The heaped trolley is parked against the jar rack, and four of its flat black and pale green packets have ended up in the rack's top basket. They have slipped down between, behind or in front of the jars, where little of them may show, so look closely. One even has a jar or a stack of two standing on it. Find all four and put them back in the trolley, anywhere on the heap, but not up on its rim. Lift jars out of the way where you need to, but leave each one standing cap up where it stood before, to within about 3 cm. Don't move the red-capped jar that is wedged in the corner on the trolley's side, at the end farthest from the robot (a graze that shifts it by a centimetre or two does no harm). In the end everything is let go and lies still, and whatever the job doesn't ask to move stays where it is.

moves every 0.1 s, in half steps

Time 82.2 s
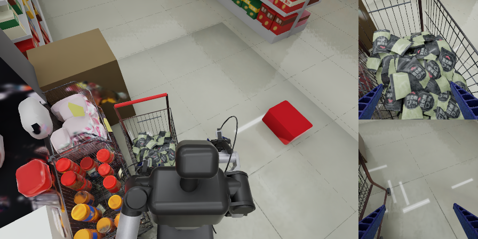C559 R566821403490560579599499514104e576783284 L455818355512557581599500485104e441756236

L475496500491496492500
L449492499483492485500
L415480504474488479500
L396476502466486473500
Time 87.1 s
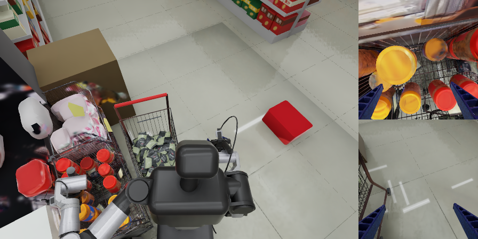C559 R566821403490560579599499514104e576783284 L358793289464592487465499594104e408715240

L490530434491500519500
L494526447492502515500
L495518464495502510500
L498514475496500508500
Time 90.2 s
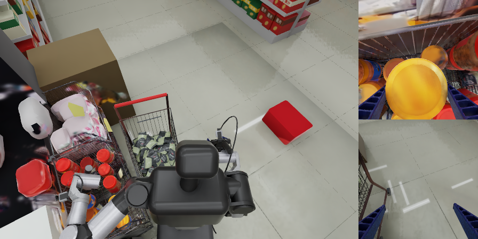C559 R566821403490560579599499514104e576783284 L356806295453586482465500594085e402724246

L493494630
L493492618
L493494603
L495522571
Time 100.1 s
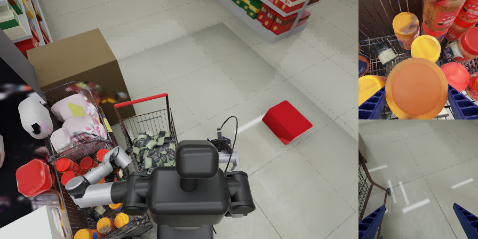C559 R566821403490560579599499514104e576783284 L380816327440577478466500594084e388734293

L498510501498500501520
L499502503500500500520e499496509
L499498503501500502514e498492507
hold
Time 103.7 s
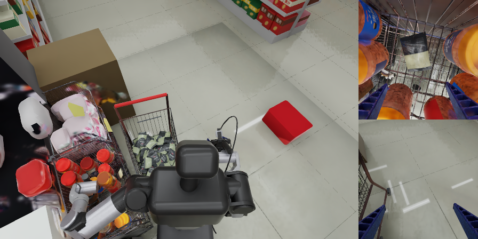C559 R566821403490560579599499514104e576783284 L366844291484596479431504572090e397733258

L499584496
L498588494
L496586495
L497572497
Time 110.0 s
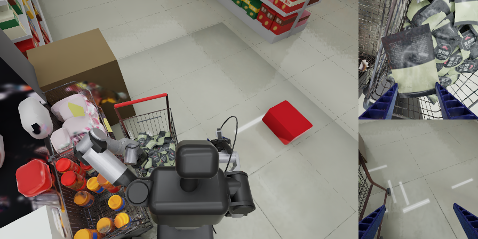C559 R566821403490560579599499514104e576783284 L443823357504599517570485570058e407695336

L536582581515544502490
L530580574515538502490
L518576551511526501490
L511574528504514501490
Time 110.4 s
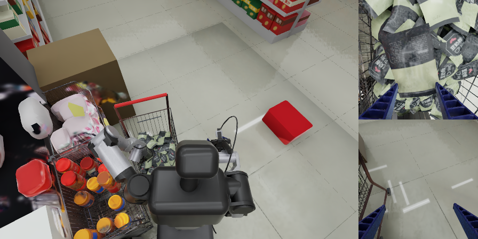C559 R566821403490560579599499514104e576783284 L449838370508597524585481550058e414709346

L504556511502506499490
L501538504
L498520501500500500524
L500508500500500500524
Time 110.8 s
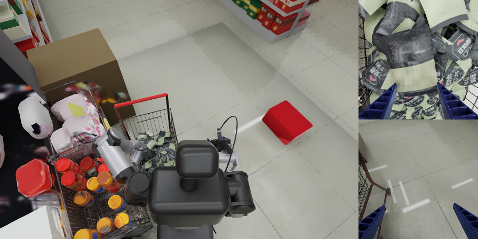C559 R566821403490560579599499514104e576783284 L449845370509597524586480548070e415716348

L501500502500500500519
hold
hold
hold
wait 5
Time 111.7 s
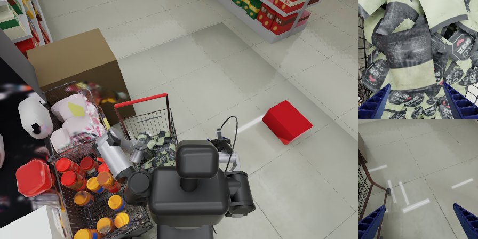C559 R566821403490560579599499514104e576783284 L449845370509597524586480548081e414715347

L499474496500500500512
L498448492500500500512
L484434482501490504517
L469430470502480508512
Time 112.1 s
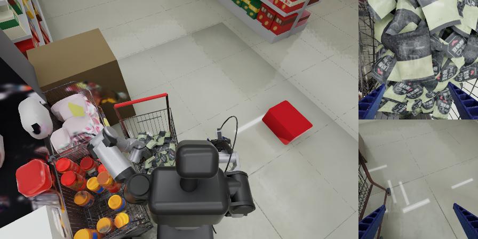C559 R566821403490560579599499514104e576783284 L446835368505597526583482552099e411708344

L452446454504466513507
L439464448505456517500
L435472441504454520500
L434472443504454520500
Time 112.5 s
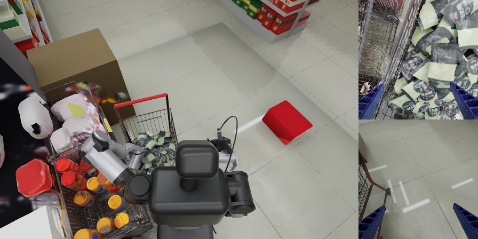C559 R566821403490560579599499514104e576783284 L432826359483594528565489576103e404705337

L434472445505454517500
L432474444505452517500
L431474442506452519500
L432474444504454520500
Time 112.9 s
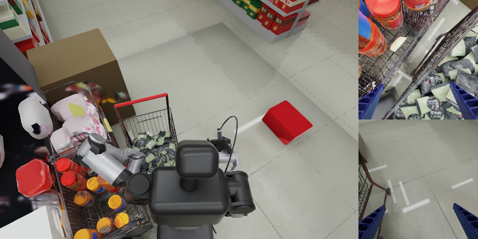C559 R566821403490560579599499514104e576783284 L417820348461589522535492593103e401705334

L434474443504454520500
L433472446506452519500
L429472443504452520500
L426470446504452520500
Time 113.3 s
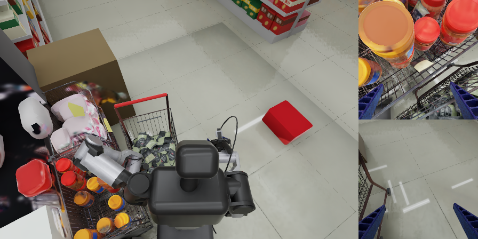C559 R566821403490560579599499514104e576783284 L403814336442581508502491600103e398705329

L418464453498452515500
L411460457495452512500
L419462475494462506500
L430466484490472501500
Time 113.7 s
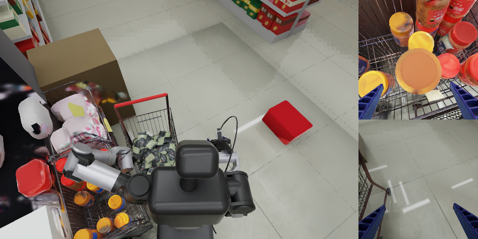C559 R566821403490560579599499514104e576783284 L386807328438577485473497596103e393700318

L450476495494480500500
L466484500496486499500
L484490501497494499500
L493496504
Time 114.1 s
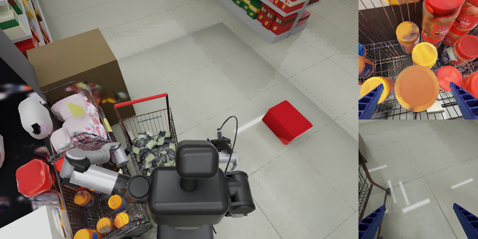C559 R566821403490560579599499514104e576783284 L380804327440577478465500594103e391698312

hold
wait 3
L502520499
L502538499
L500548494
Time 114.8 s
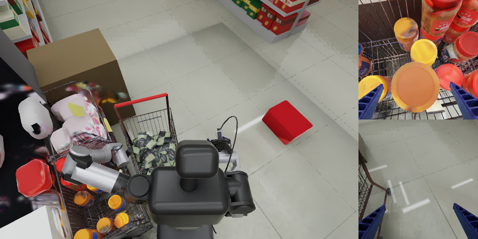C559 R566821403490560579599499514104e576783284 L380808328440577479466500594103e392699315

L498550494
L496540495
L496528495
L496514495499500503471
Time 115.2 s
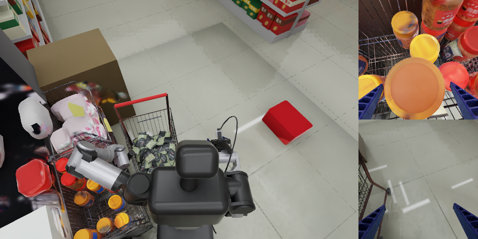C559 R566821403490560579599499514104e576783284 L380816328440577478466500594097e395703323

L498504494499500503471
L499500496500498500483
L499500496500498500491
L499500496500500500491
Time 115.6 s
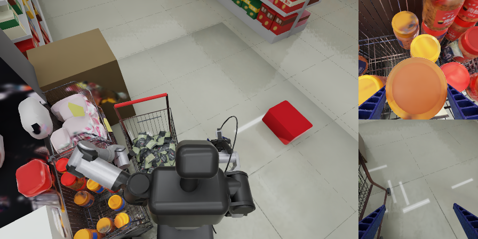C559 R566821403490560579599499514104e576783284 L380816328440577478465500594084e395703323

L499500498500500500491
hold
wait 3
L499474496
L498450494
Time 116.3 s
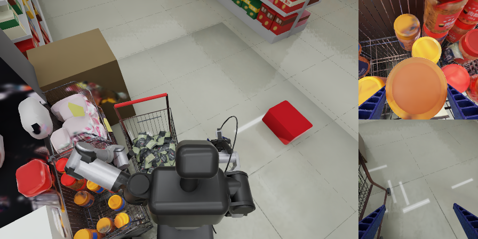C559 R566821403490560579599499514104e576783284 L380814327440577477465500594084e394702321

L486442475
L473444454
L459438425
L454432414
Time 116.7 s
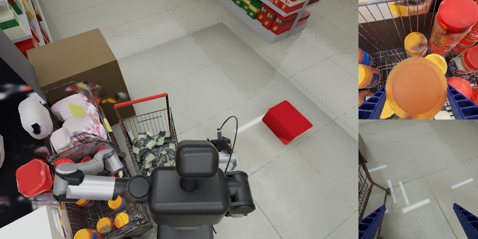C559 R566821403490560579599499514104e576783284 L372800314440576477466501594084e389698292

L453438404
L450446407
L454486401
L460524406
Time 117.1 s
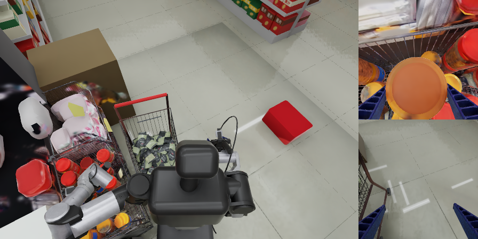C559 R566821403490560579599499514104e576783284 L362794295440577479466499594084e396699258

L470566405
L473590408
L487602433e495558485
L493604458e489578493
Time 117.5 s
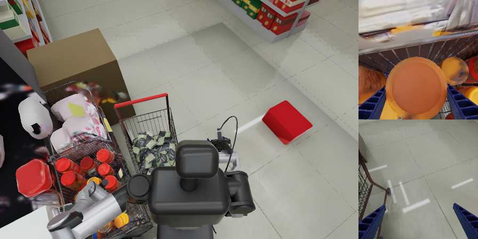C559 R566821403490560579599499514104e576783284 L358812279439576478465500594084e399706252

L496606489
L499606498
L500604506
L499602504
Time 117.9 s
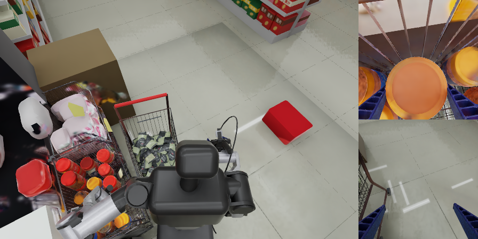C559 R566821403490560579599499514104e576783284 L358833277440577478465500594084e397723254

L497580505e516584499
L499562504e518568498
L497540505
L497528505
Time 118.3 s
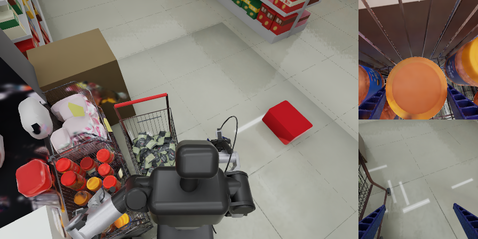C559 R566821403490560579599499514104e576783284 L358845277440577478465500594084e400736254

L495512506498502501520
L497504505500502500520
L497500505501500502514
hold
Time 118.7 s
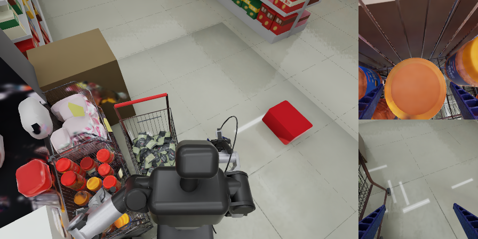C559 R566821403490560579599499514104e576783284 L358846277440576477465500594102e400737254

hold
hold
hold
hold
hold
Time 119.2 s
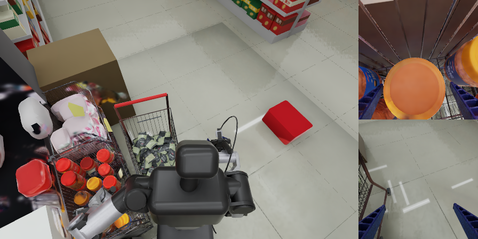C559 R566821403490560579599499514104e576783284 L357846278439576478465500594102e400736254

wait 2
L500474500
L499448498
L502438506502500493500
L504442513507502487500
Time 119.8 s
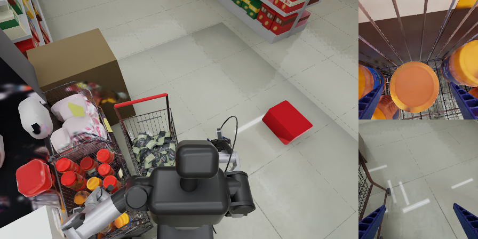C559 R566821403490560579599499514104e576783284 L358837279442579479465499594102e397728254

L503458549511504482500
L508474571511502476500
L501482609509502482500e475494546
L494486619503500489500e471524562
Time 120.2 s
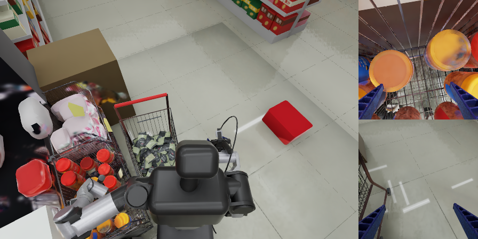C559 R566821403490560579599499514104e576783284 L359832295454587484465499594102e393721261

L492490633503500495500
L487490624
L488496600498500501500
L484498583497500503500
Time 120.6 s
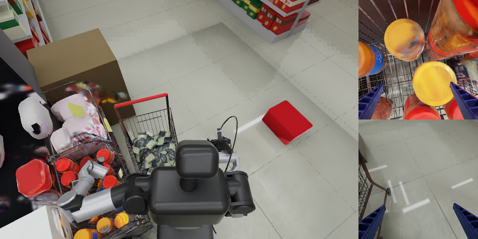C559 R566821403490560579599499514104e576783284 L356830318454587483465500594102e388728276

L486500555
L491500537
L498502513
L501500504
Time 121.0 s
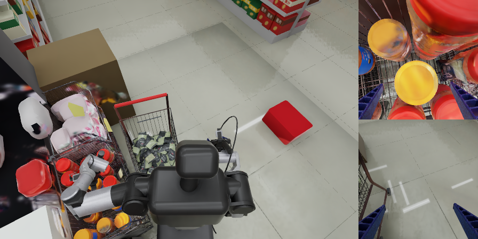C559 R566821403490560579599499514104e576783284 L354830325453587483465499594102e388732282

hold
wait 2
L501520497
L499540498
L500550500
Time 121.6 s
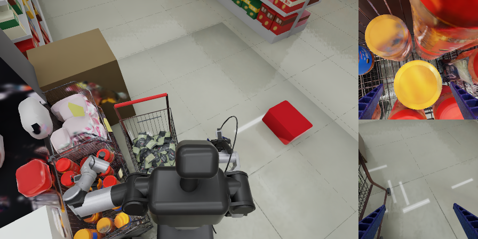C559 R566821403490560579599499514104e576783284 L354835325454587483465500594103e389735282

L501550502
L501540502
L501528502
L499512503501500502471
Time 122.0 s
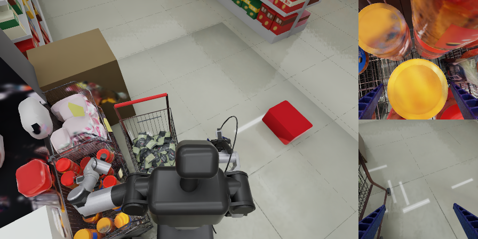C559 R566821403490560579599499514104e576783284 L354843325454587483465500594097e391741283

L501504502501500502471
L501500502500500500483
L503502501500500500490
L501502502500500500490
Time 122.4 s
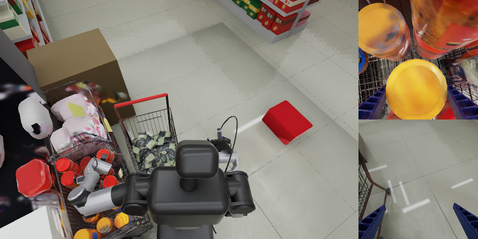C559 R566821403490560579599499514104e576783284 L354843325453587483465500594085e391742284

L501500502500500500490
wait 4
L501474502
L501448502
L496414499
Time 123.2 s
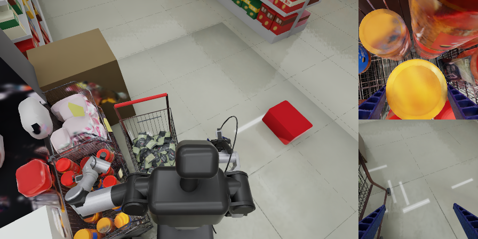C559 R566821403490560579599499514104e576783284 L355835325454587483465500594085e389735283

L499394496
L497386499
L497388499
L497408484e503450463
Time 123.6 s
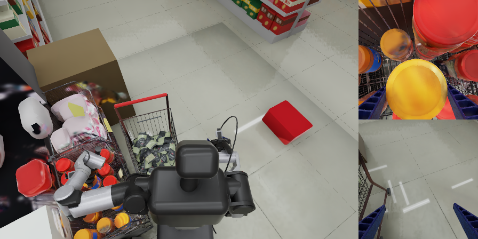C559 R566821403490560579599499514104e576783284 L355816325454587483464500593085e386719280

L497426471e511476448
L504458432
L504480406
L506494374
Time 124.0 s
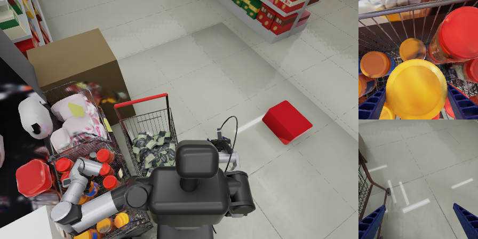C559 R566821403490560579599499514104e576783284 L356806310453587483465500594085e392717262

L508496372
L509496376
L508496384
L505496408e564490431
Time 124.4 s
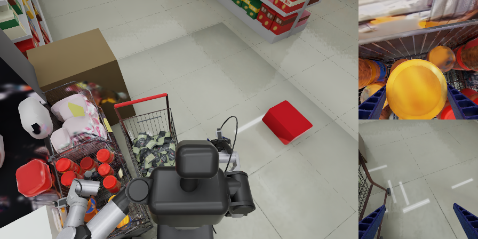C559 R566821403490560579599499514104e576783284 L358806286454587483465500594085e405714243

L502498426e553496450
L501514462
L499530477
L500532494
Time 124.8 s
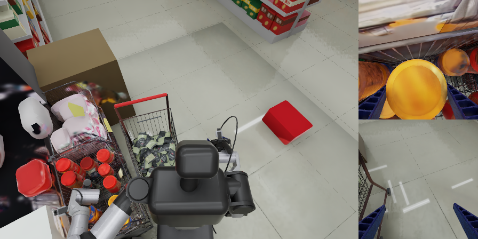C559 R566821403490560579599499514104e576783284 L358810278453587483465500594085e411716237

L499526496
L498512501500500500519
L497502499500500500519
L497498499500500500513
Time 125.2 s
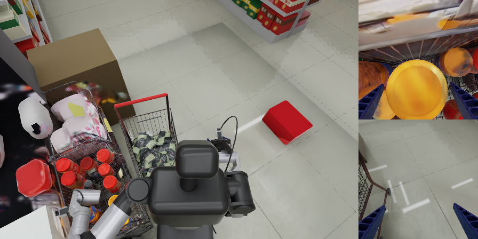C559 R566821403490560579599499514104e576783284 L358813278453587483465500594102e411717237

hold
hold
hold
hold
hold
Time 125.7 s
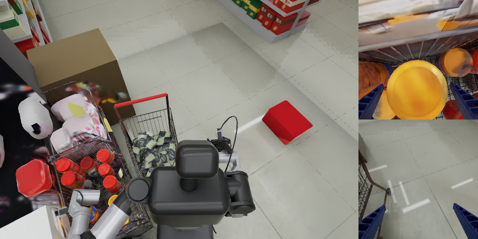C559 R566821403490560579599499514104e576783284 L358812278453587483465500594102e411717237

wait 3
L500476500
L500450500
L507442502497508497500
L514448504494514489500
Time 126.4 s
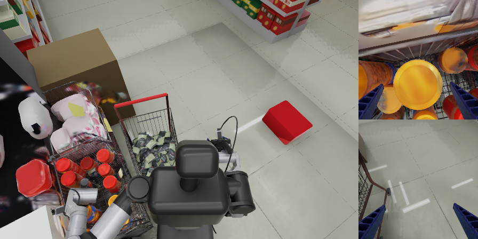C559 R566821403490560579599499514104e576783284 L359804278456588483468502595102e412711237

L527466506491524478495
L537482509490532469495
L540492508489534466492
L540494506487534466494
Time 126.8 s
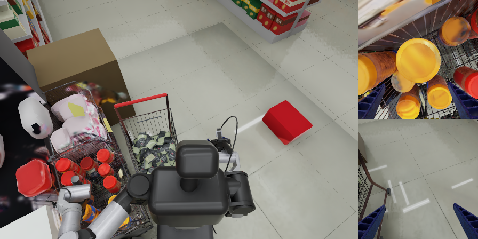C559 R566821403490560579599499514104e576783284 L368800280474595485494514599095e411703239

L544502505490536469493
L547510502494538468495
L554536491504540473500
L558556484512542479500
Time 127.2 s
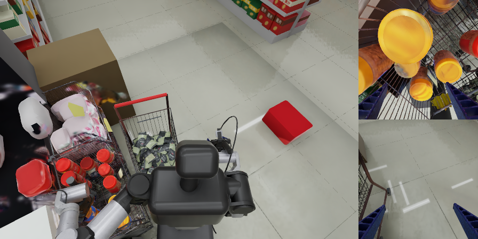C559 R566821403490560579599499514104e576783284 L378805280490599490527513595090e411703240

L569576480517542482500
L570586482520544485500
L573590492510546486500e519554479
L570586503498548488500e487556504
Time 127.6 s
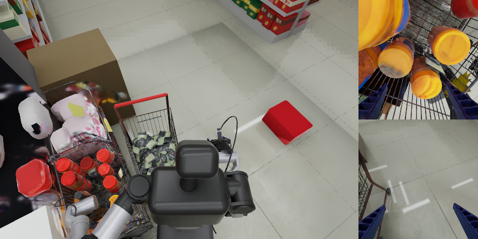C559 R566821403490560579599499514104e576783284 L391822276499600500559501581090e415711235

L567576525487548492500
L562566531477546495500
L553552540475540495500
L543542537474534498500
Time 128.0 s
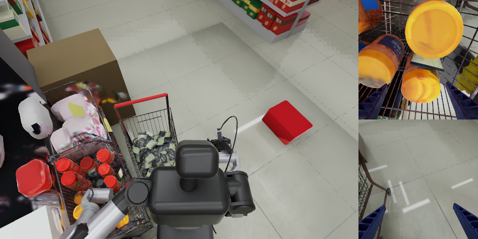C559 R566821403490560579599499514104e576783284 L402835281500599483581510558090e404723245

L529528531481524500500
L519518521490516501500
L509510508494508502500
L506504505
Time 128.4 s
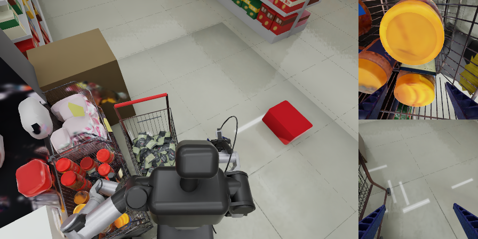C559 R566821403490560579599499514104e576783284 L406838285497597476586515549090e398730254

hold
hold
hold
L499520498
L498542492
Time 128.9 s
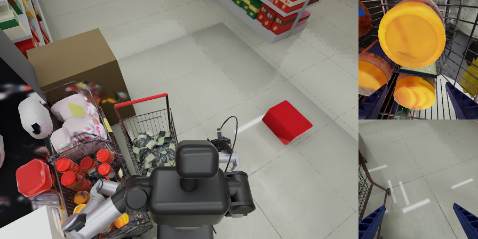C559 R566821403490560579599499514104e576783284 L405841284497597476586515549090e398732254

L501556489
L501562489
L501556491
L501550491
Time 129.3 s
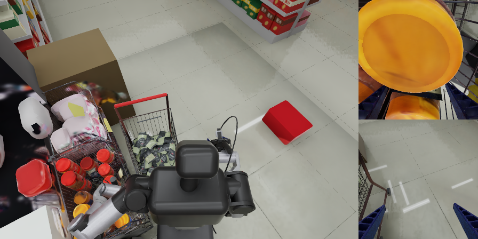C559 R566821403490560579599499514104e576783284 L405852282497597476586515549090e401740254

L500538494
L501528496
L502514499502500499460
L503504501502500499460
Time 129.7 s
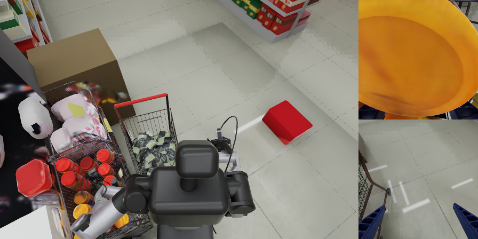C559 R566821403490560579599499514104e576783284 L405857281497597476586515549069e402743255

L500500500500500500460
L500500500500500500473
L502500499500500500488
hold
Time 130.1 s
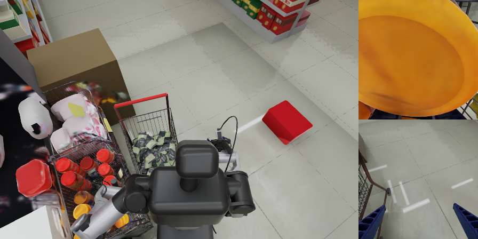C559 R566821403490560579599499514104e576783284 L405857281497597476586515549036e402743255

hold
hold
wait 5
L500494500500500500514
L501486502500500500514
